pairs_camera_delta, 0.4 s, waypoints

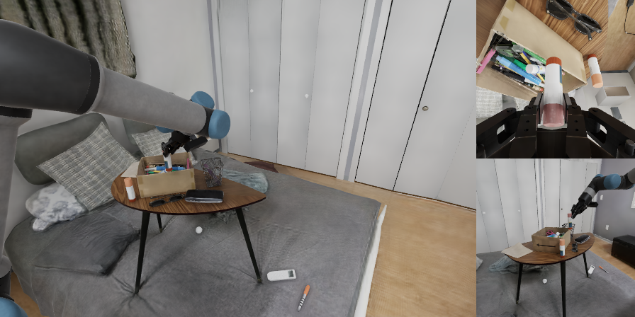R -267 -27 957, -55 53 65, -56 35 -75, 24. Camera 572, -2 -91 -41

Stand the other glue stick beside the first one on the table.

position x=-106 y=+86 z=-21 rotation rx=+0.9 ry=+3.4 rz=+2.4 grip=-24
